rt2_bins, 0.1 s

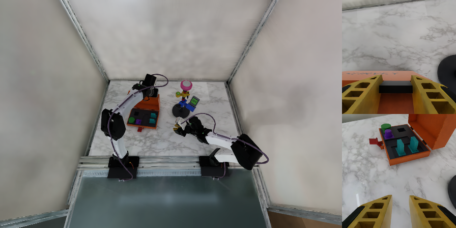R 217 -40 103, 37 78 -50, 90 -43 0, 22. L 453 124 197, 60 -9 -79, -15 -99 0, 36. Camera -172 13 969, 50 -2 -87, -1 -100 2

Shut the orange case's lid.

0 128 128 128 128 128 128 196 110 131 127 127 121 130 164
